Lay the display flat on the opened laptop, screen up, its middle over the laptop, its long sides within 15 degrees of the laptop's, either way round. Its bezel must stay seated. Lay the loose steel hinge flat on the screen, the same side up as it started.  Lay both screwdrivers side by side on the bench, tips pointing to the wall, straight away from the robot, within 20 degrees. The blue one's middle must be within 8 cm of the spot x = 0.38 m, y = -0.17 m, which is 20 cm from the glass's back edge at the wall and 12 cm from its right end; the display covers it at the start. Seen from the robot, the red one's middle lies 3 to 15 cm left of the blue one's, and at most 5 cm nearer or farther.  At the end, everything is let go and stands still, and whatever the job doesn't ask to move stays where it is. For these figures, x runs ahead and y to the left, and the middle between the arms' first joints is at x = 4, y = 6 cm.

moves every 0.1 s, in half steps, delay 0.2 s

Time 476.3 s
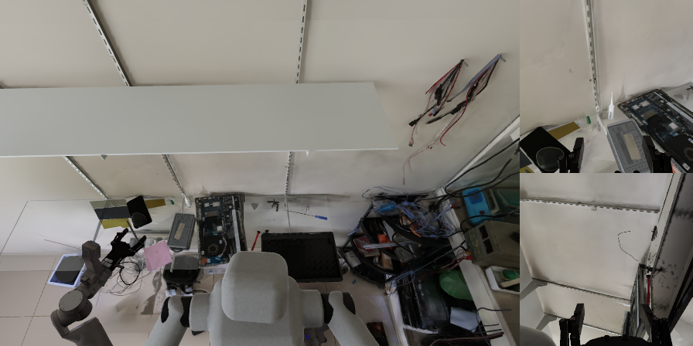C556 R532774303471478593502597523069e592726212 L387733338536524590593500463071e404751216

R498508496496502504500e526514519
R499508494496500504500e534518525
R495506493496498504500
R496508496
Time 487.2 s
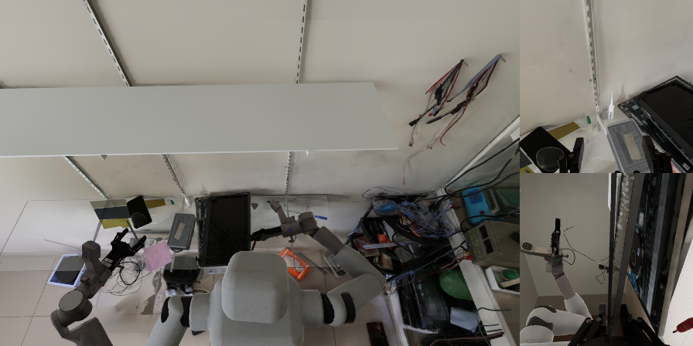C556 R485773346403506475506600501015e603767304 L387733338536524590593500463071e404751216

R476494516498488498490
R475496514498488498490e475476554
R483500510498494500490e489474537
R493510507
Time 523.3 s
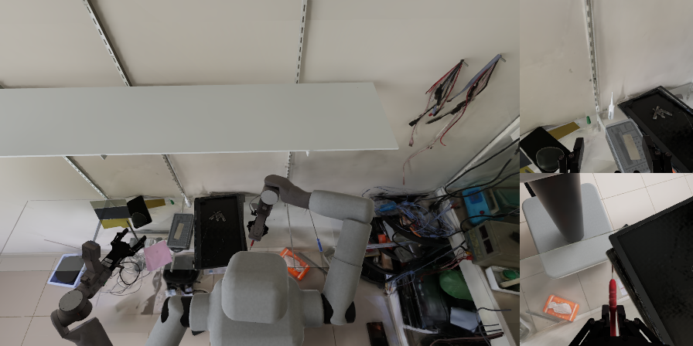C556 R493779349476590464406488533008e576691337 L387733338536524590593500463071e404751216

R525506510492536501492
R523506508490536501492
R523508510490536501492e536500483
R521508510492536501492
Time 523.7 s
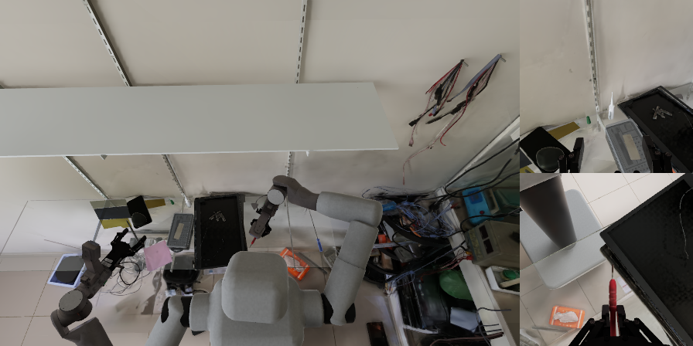C556 R495779350468588465414488549008e581691335 L387733338536524590593500463071e404751216

R521508510492536499492
R521508508490536501492
R521508508490536501492e548524482
R521510508492536501492e550528481
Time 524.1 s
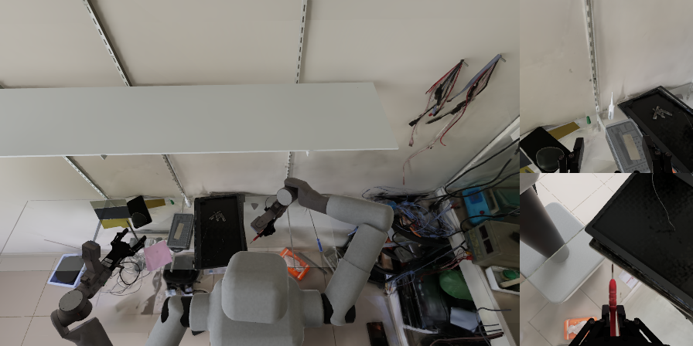C556 R499780353457585470433491574008e589692331 L387733338536524590593500463071e404751216

R515508507492536503492
R518508506490536501492
R522510506490536501492
R521508508490536501492e540528476
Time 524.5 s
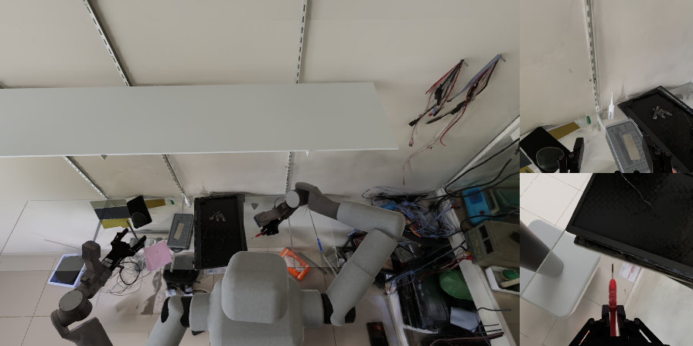C556 R502781355449583478455496589008e598696327 L387733338536524590593500463071e404751216

R521508508490536501492e540532476
R516506505490536503492
R520508506490536501492
R521508508490534501492
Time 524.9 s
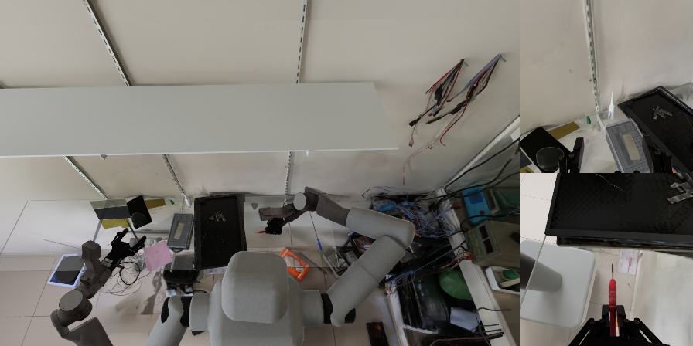C556 R506782358443581487481502598008e605700322 L387733338536524590593500463071e404751216

R524508506490534501492
R526508506490536501492e533528469
R528508507490536501492e531530467
R524506506490536501492
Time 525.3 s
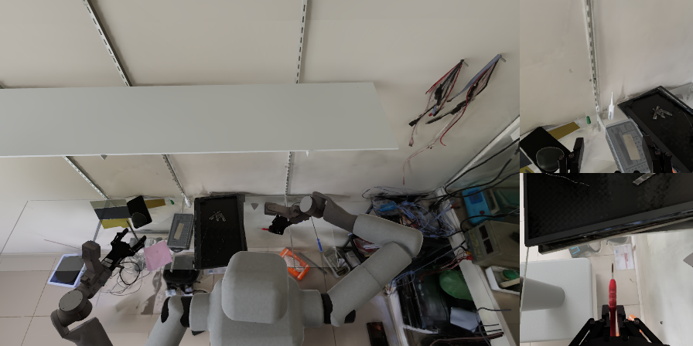C556 R511783360440580497507509599008e611703317 L387733338536524590593500463071e404751216

R526506506490534501492
R526504504492532501492
R518504502494520501492
R516504501494518501492
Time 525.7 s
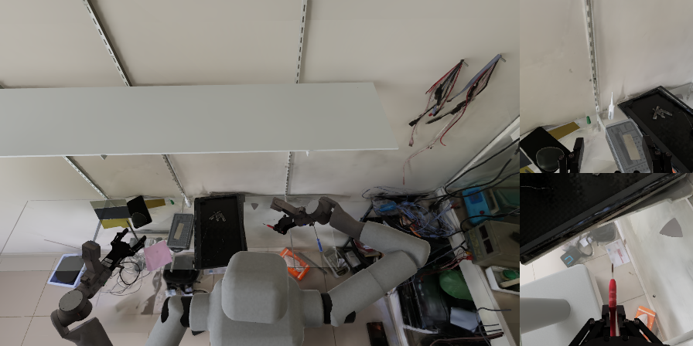C556 R516784363441580508533515593008e616707311 L387733338536524590593500463071e404751216

R524506506492528499492
R520504502494522499492
R520502500494520501492
R526502504492524501492
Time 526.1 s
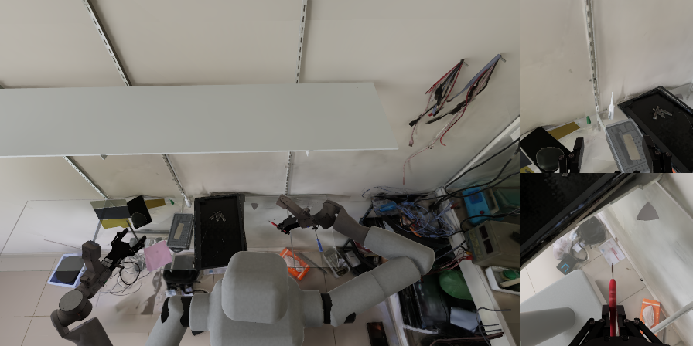C556 R520785364442580515548520585008e619710306 L387733338536524590593500463071e404751216

R524502504494522501492
R524502504494522501492
R526502502492524499492
R526502504494522499492
